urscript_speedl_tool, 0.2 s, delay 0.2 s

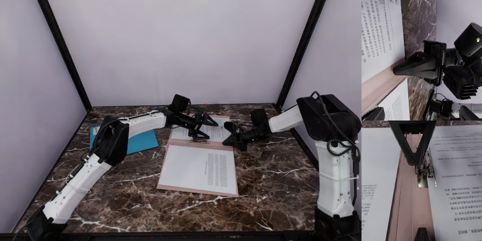R 194 643 601, -83 53 17, 21 0 98, 0. L 122 570 608, 92 38 -11, 38 -93 -3, 81. Camera 657, -2 64 77, 100 2 0

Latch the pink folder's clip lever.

speedl(in_tool([0.000, 0.000, 0.000, 0.00, 0.01, 0.00]), a=5) # right
rq_move(255) # right
speedl(in_tool([-0.021, 0.050, 0.013, -0.10, -0.04, 0.08]), a=5) # left
rq_move(43) # left
